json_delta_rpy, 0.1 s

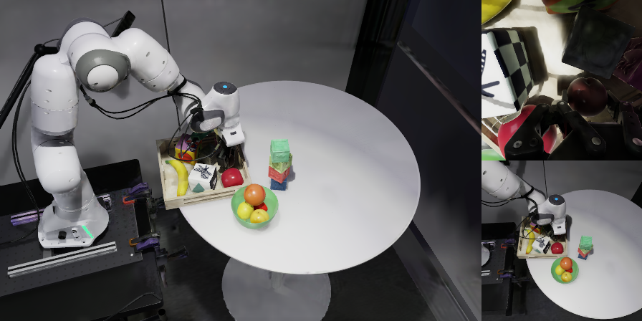R 510 94 27, 0 0 -100, 62 78 0, 53. Camera 282 -898 1222, 17 63 -76, 96 -27 0

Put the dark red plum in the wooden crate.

{"arm": {"grip": 0.15}}
